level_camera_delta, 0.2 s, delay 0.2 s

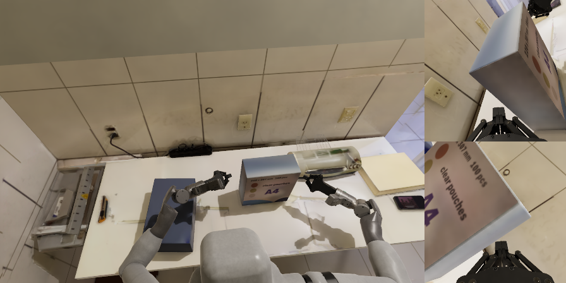R 409 901 563, -79 -5 61, 38 -82 43, 0. L 56 883 565, 85 17 49, 33 56 -76, 0. Camera 1129, -2 75 66, 100 3 0

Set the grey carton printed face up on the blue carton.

R498492524500495494500 L517503508505502504500
